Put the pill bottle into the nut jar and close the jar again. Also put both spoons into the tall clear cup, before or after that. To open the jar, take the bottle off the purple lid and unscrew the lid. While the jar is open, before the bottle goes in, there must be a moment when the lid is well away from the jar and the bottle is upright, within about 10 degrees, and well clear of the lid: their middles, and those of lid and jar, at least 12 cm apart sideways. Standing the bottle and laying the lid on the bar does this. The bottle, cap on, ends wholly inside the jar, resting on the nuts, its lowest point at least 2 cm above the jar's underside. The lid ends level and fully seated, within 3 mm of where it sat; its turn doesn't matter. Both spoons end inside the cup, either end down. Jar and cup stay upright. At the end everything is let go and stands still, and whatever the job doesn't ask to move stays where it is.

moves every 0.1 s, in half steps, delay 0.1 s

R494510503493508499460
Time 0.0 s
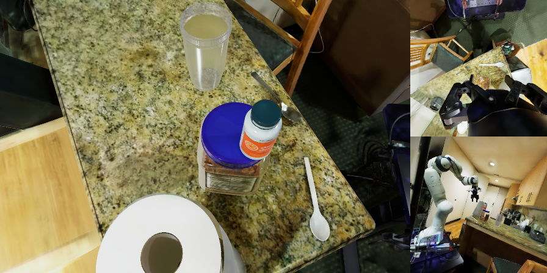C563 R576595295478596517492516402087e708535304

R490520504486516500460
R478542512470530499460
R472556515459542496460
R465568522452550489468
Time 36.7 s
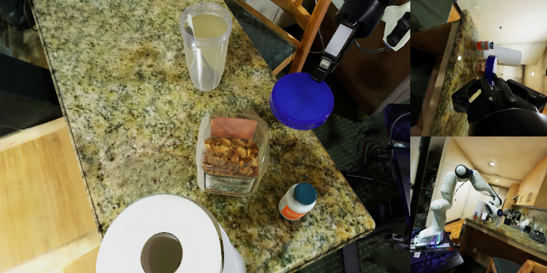C563 R554629342443538427477408470024e664535326

R527606512500512500490
R523588508500510500490
R514568508500506503490
R506546506
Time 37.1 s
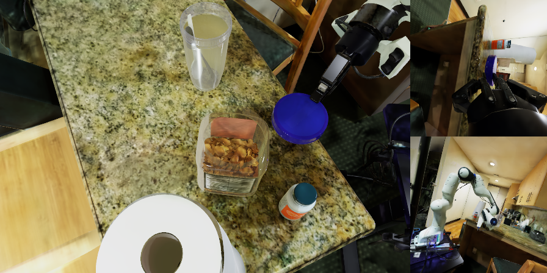C563 R559648344438538431475407472024e660537332

R501538501
R496522501
R496512501
R496504501
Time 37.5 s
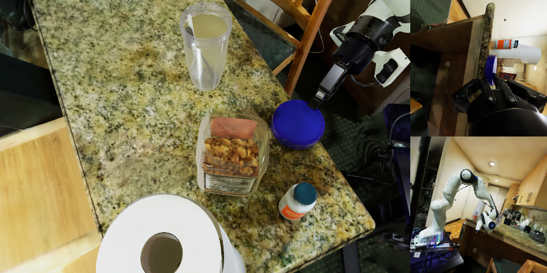C563 R559653344438537431475407472024e657539335

hold
hold
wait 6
R500500500500502500514
R500500500500502500509
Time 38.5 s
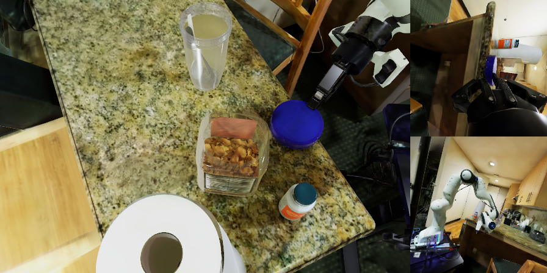C563 R559654344437538432475407472024e657539335

R509500506500500500509
R514498514
R524484521507498501500
R527468521514496503500
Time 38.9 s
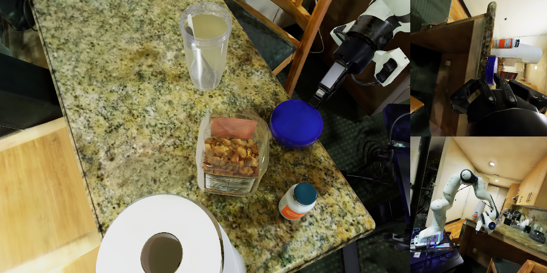C563 R561653347437538432476408470033e660538332

R515444487534490505531
R501432456551484508531
R479434407565478507529
R469442386572474509519
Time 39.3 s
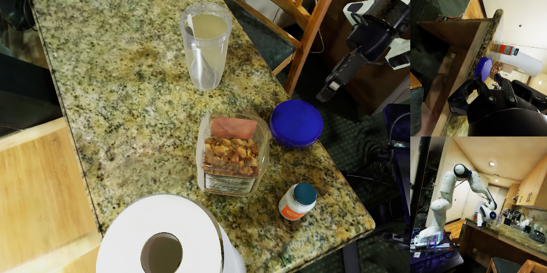C563 R560639338442557442488423437054e671533317

R464458379569468506510
R466462386565466502500
R467464393561464498500
R466462392562462496500
